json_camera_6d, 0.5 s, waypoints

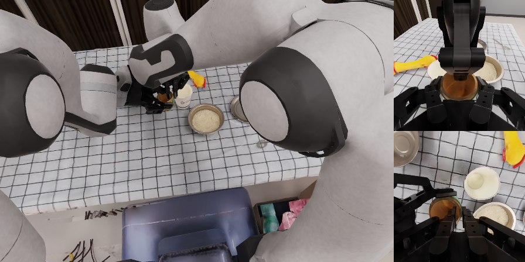R -85 -126 859, 0 51 86, 94 -30 17, 10. L -105 -113 871, 80 2 60, 34 81 -47, 55. Camera 819, 0 -50 -87
{"right": {"position": [-0.085, -0.126, 0.859], "rotation": [-0.341, -0.809, 0.478, 0.940, -0.296, 0.169], "gripper": 0.010}, "left": {"position": [-0.105, -0.113, 0.871], "rotation": [0.493, -0.582, -0.647, 0.336, 0.813, -0.475], "gripper": 0.055}}

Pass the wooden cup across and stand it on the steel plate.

{"right": {"position": [-0.085, -0.126, 0.858], "rotation": [-0.341, -0.809, 0.478, 0.940, -0.296, 0.169], "gripper": 0.000}, "left": {"position": [-0.108, -0.113, 0.868], "rotation": [0.499, -0.578, -0.646, 0.334, 0.816, -0.472], "gripper": 0.082}}
